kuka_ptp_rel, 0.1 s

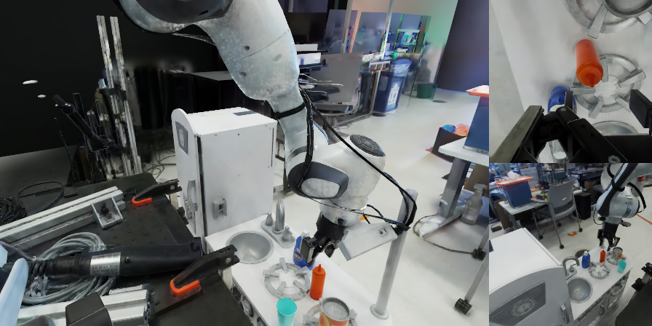R joints -1 73 -5 -80 34 147 -122, 651 -29 138, 0 23 -97, -100 0 0, 61. Camera 222 -418 647, 44 80 -41, 88 -48 0

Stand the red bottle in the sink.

PTP_REL {A1 -0.20, A2 -0.03, A3 0.22, A4 -0.06, A5 -0.31, A6 0.11, A7 0.12}
GRIP(61.9)
